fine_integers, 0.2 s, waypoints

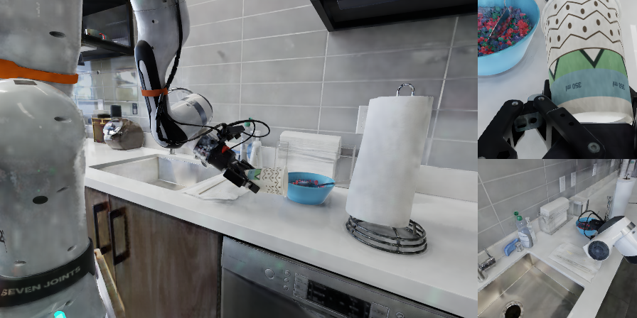R 484 35 238, 45 -73 -51, -85 -53 0, 67. Camera 19 -429 460, 62 75 -21, 78 -63 3
48414,3542,23818,20849,-11544,11803,6707

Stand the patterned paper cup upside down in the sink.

48240,4870,24157,20894,-11709,11621,6691
